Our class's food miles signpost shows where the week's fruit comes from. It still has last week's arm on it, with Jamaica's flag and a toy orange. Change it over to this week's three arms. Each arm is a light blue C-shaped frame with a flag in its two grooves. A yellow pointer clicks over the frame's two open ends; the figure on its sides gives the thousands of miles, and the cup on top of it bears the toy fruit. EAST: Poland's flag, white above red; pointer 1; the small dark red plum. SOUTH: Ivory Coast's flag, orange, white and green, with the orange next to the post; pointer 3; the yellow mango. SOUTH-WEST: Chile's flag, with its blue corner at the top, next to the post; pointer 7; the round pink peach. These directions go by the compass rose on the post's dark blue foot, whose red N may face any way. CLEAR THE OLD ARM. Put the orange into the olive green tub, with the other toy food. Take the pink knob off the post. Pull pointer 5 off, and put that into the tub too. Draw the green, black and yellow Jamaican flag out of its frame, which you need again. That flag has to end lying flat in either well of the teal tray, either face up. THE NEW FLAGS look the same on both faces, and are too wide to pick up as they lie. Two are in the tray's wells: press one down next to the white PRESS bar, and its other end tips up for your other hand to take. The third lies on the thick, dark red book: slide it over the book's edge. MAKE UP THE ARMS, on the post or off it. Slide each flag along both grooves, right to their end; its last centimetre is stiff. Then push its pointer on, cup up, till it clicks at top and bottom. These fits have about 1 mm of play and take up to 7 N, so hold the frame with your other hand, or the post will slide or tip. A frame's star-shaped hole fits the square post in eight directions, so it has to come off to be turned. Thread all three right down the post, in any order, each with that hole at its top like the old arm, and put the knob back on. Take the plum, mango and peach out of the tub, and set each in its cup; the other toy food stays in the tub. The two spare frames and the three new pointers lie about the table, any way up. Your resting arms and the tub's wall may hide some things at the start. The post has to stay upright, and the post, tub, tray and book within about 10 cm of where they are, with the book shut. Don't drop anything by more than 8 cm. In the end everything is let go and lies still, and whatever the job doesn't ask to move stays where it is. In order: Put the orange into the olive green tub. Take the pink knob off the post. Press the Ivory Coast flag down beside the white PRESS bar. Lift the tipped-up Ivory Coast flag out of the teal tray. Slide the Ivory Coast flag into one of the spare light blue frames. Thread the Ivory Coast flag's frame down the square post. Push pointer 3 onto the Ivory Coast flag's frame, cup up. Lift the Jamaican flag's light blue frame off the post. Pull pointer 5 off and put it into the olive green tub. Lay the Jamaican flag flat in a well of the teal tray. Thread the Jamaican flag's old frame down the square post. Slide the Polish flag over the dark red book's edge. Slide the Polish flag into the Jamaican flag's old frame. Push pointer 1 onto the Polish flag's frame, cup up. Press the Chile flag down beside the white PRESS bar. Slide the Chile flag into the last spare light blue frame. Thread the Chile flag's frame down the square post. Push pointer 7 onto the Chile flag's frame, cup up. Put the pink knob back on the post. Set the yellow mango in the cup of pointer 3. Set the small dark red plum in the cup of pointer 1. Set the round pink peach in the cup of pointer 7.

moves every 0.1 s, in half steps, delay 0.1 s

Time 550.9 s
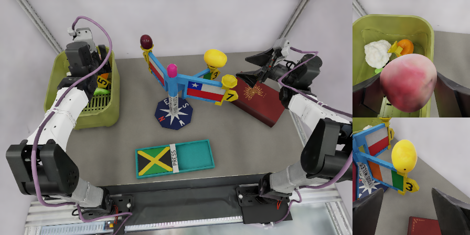C563 R564636373415497553553494585083 L422640382473535590596511524073

R518494479510504497500 L574374530536524501490
R515492483508502497500 L564386525534522501490
R515490481510502497500 L565384519534522501490
R514492479508502497500 L567384515534524501490
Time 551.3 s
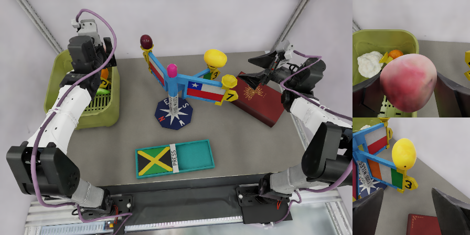C563 R567635371417496555555492583083 L431632384481527594598508517073

R516496475508504497500 L579376516536526499490
R514492479508502497500 L569384513534524499490
R514494479508502495500 L571384509534524499490
R513496481508502495500 L572386505532524498490
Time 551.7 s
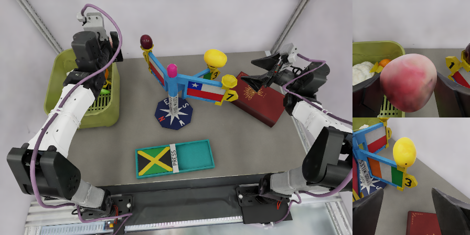C563 R569634368418495556557490582083 L440624385490520598599506509073

R516500477508504497500 L584380504534526497490
R513500481506502496500 L572390503532524498490
R513500481506502496500 L574392502530524496490
R513496481506502496500 L576396498530526496490
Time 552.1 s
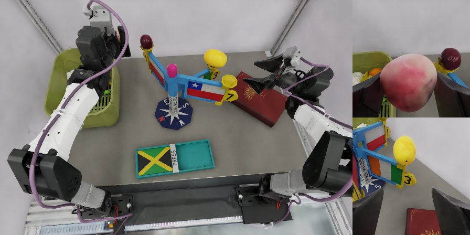C563 R570635366419495558558488581083 L449618386498514599600505502073

R514498475508504497500 L589390497533528494490
R512498479508504497500 L577402496528524496490
R509498481508502497500 L577406494529526494490
R511498481506502496500 L579408492527526494490
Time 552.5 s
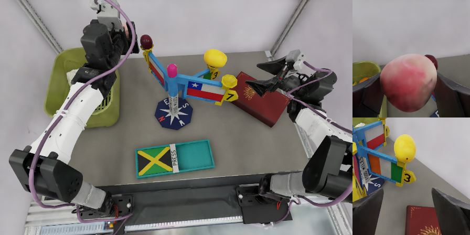C563 R572634363420495560560486579083 L460610385508506599600503492073

R514500479506504496500 L591406491529528494490
R511500481506502496500 L579414492527526494490
R509500481506502496500 L583420492525526494490
R511502481506502496500 L585432492523526494490
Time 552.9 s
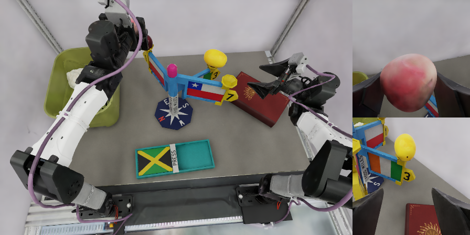C563 R574634361421494561561485578083 L469604383517500599599502483073

R512504479506504496500 L599430487523530494490
R509502483506502496500 L585440492521526494490
R509500481506502496500 L585450492518526495490
R509500481506502496500 L585454490516526495490
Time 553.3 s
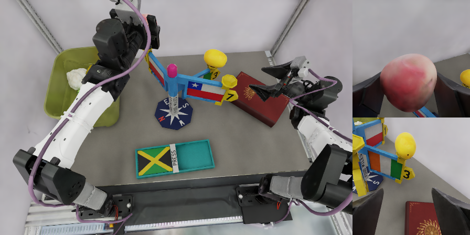C563 R575634359422494562562483576083 L481599380528495596596501472073

R512504477506504496500 L601452486517530493490
R507502483504502496500 L585454486516526495490
R507502483504502496500 L585458484516526495490
R509502483504502496500 L586464482514526495490
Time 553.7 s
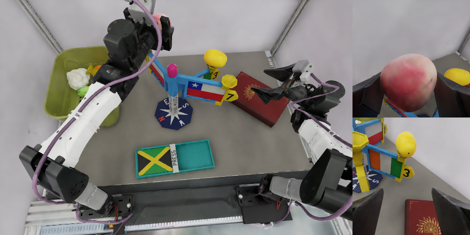C563 R576634356422493563563481575083 L492598377537493593593501463073

R512508479504504496500 L600466477514530495490
R509508483 L586468482512526495490
R507506483504502496500 L586472478512526495490
R507506484506502496500 L584476478510526495490
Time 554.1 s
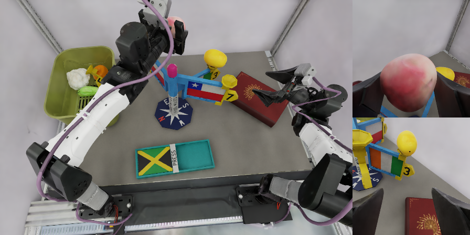C563 R577634354424493564564480574083 L503598374546492588589501454073

R507506481506504496500 L598478471510530495490
R505506484504502496500 L584476476510526495490
R505504484 L582482474510526497490
R507504484504502496500 L580486472508526497490
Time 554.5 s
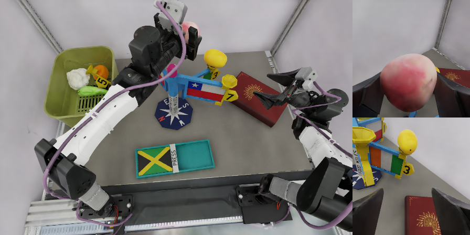C563 R578635351424493565565478573083 L514600369555493583583501445073

R509510481504504496500 L593490465508528497490
R507508484 L580486472508524497490
R505506484 L580492470508524497490
R505506484504502496500 L578494470508524499490
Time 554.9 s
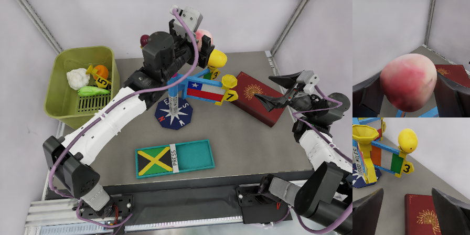C563 R579635349425493566566476572083 L524604365563495578578501437073

R507510483 L587498462508526499490
R505508484 L575492468508524497490
R505508486502502496500 L575498466506524498490
R505510484 L573498467506524498490
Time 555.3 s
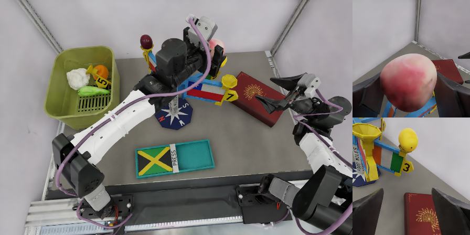C563 R579635347426492567566474571083 L533608359570498572572501430073

R505512484502502496500 L577502464506524498490
R505514486 L573502465506522498490
R505514488500502498500 L565500469506520498490
R505512490 L552494476508518497490
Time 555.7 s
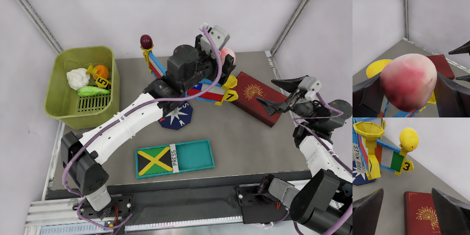C563 R580636345426493567566473570083 L541612354575501566566501425073

R505510492 L546490479508516497490
R505510492 L543490483508514497490
R504510494502502498500 L541490485508514497490
R502510494 L535486487508512497490
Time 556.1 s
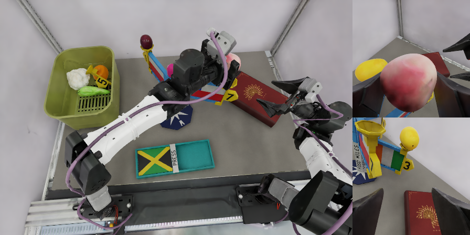C563 R580636344427493568567473569083 L545615352577503563563501423073

R502508494 L533484488508512495490
R502506496 L533482488510512495490
R504508496 L533484488508512495490
R504508496 L535486487508512495490
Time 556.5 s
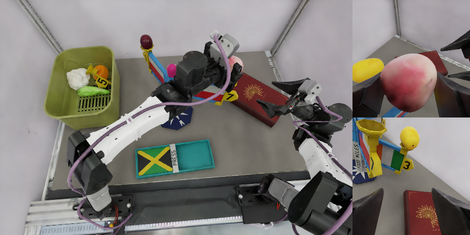C563 R580636344427492568567472569083 L546616351578503562562501422073

R504508496 L533486490508512495490
R502506496 L529482492508510495490
R500506496 L524480496510510495490
R500506498 L522478496510508495490
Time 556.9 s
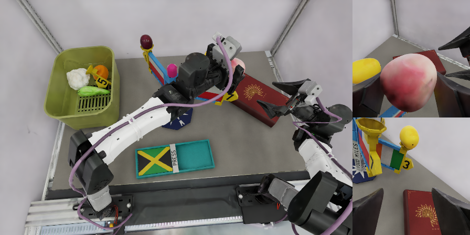C563 R580637343427492568567471568083 L548617350579504561561501421073

R500504498 L522478496510508495490
R502504498 L522478496510508495490
L520478498508508495490
L512480497506506494490
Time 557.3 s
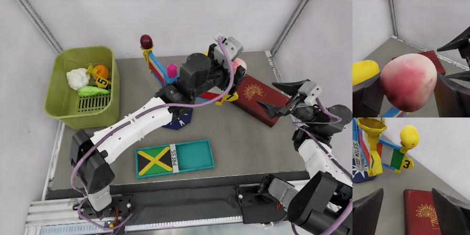C563 R581637343427493568567471568083 L550616349580502559559502419073

L504482498504504496490
L500490500
L498496500
hold
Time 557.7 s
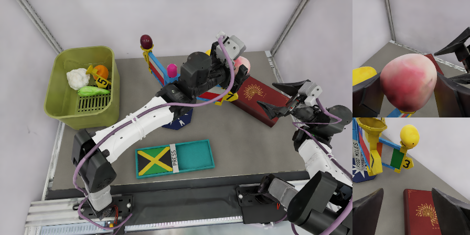C563 R581637343427493568567471568083 L551614349582499557557503418073

L498502502
L496502502
L498502502
L496502502
L498502502
L498502502
L498502502
L498502502
L494504502
L490506503500498500490
L486508503
L484510503502498498490
L484520503
L486524501
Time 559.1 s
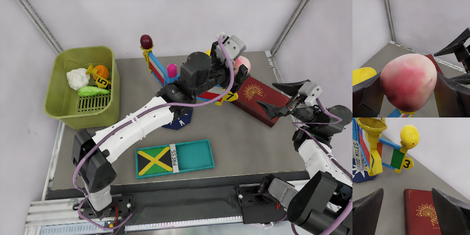C563 R581637343427493568567471569083 L551616349582499557557503418073

L486514499
L486502499
L486502499502498496490
L484506499
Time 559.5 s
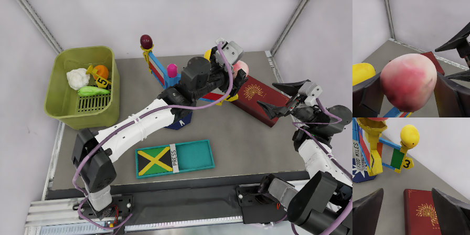C563 R581637343427493568567471569083 L551619349582500557557503418073

L486512497500498500490
L484508499
L484500499
L484498499
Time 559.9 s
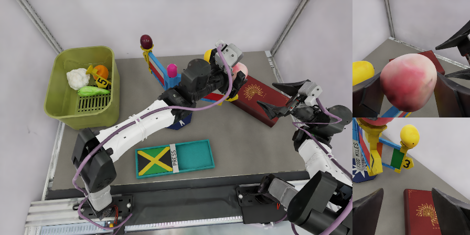C563 R581637343427493568567472569083 L551621349582500557557502418073

L484498499
L484498499
L486494499
L490486499
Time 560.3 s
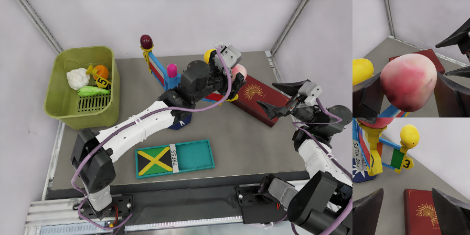C563 R581637343427493568567472569083 L550622348582501557557502418073

L492488501
L496494504
L498502504
L500506502
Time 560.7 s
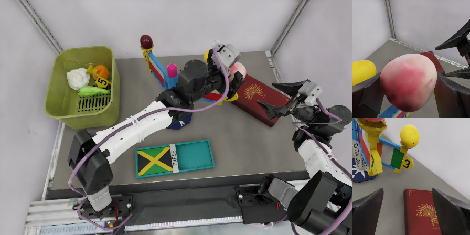C563 R581637343427493568567472569083 L549619348582499558558503418073

L502508500
L502508500
L502508500
L502506500
L502506500
L502506500
L502506500
L502506500
L502510500
L502514500
L502516500
L502514500
L502506500
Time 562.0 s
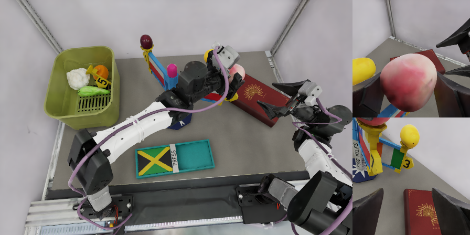C563 R581637343427493568567472569083 L549622348582500558558502418073

hold
hold
hold
L502500502502500498516
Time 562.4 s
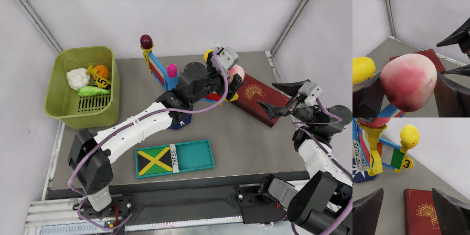C563 R581637343427493568567472569083 L549622348582500558558503418073

L502500502500500498516
L502500500500500500516
L502502500
L502504500
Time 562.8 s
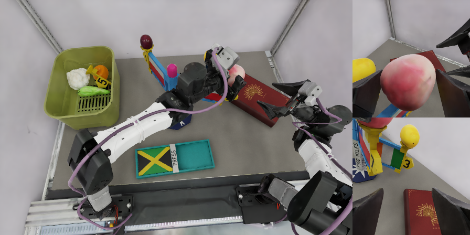C563 R581637343427493568567472569083 L549622348582499558558503419088

L500504502
hold
L492502495
L485500489
L472502478
L456498469
L447480462
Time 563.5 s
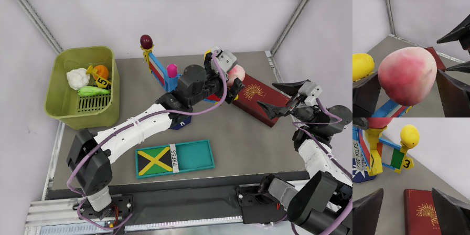C563 R581637343427493568567472569083 L548626347582502558558502418088

L443466462504500494500
L445464464507500492500
L447472464504500494500
L449482464
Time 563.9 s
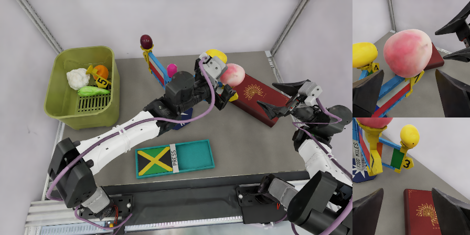C563 R581637343427493568567472569083 L540625342581502559558502419088

L449486464502502498500
L446488470500498498500
L442486474498496500500
L425468490498486498500
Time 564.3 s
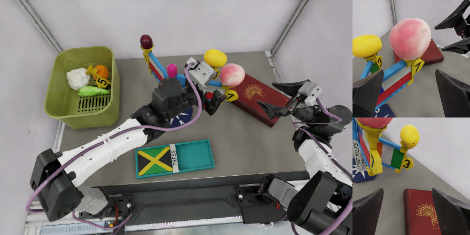C563 R581637343427493568567472569083 L531623337580501560560502420088

L405452505498476496500
L400450521498470496500
L404458527496468496500
L416474530492470497500
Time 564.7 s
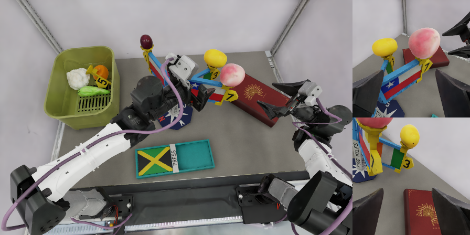C563 R581637343427493568567472569083 L518612338573495568568503427088

L418486530490468499500
L414482528490468497500
L412472523492468495500
L408462519494468494500
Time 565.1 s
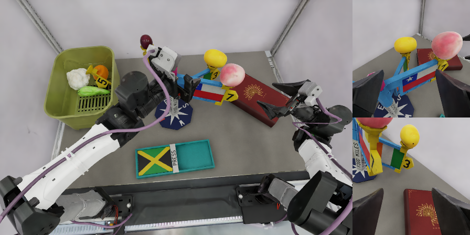C563 R581637343427493568567472569083 L508611343564497577577501436088

L411458515495468492500
L417460512497470492500
L437464507497478492500
L446464504499482492500
